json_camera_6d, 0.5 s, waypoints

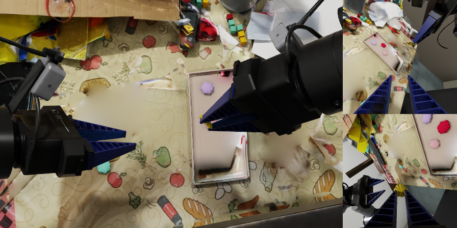R 53 10 709, -73 24 64, 65 54 54, 17. L -64 35 709, 87 -5 49, 45 45 -77, 33. Camera 827, 0 -30 -95
{"right": {"position": [0.053, 0.010, 0.709], "rotation": [0.216, -0.808, 0.548, 0.648, 0.538, 0.539], "gripper": 0.017}, "left": {"position": [-0.064, 0.035, 0.709], "rotation": [0.181, -0.893, -0.413, 0.453, 0.448, -0.771], "gripper": 0.033}}

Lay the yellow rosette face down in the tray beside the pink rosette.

{"right": {"position": [0.086, 0.026, 0.767], "rotation": [0.125, -0.987, 0.104, 0.892, 0.158, 0.424], "gripper": 0.003}, "left": {"position": [-0.101, 0.061, 0.761], "rotation": [0.491, -0.819, -0.297, 0.624, 0.568, -0.537], "gripper": 0.034}}
